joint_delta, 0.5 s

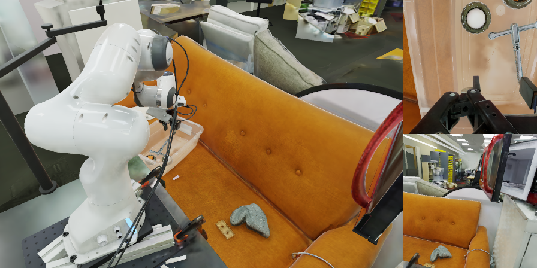R joints 46 68 2 -85 0 155 25, 448 494 171, 1 4 -100, -36 93 4, 52. Camera -60 -482 1030, 46 63 -63, 81 -59 0

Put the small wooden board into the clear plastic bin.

R363414507255618639580499
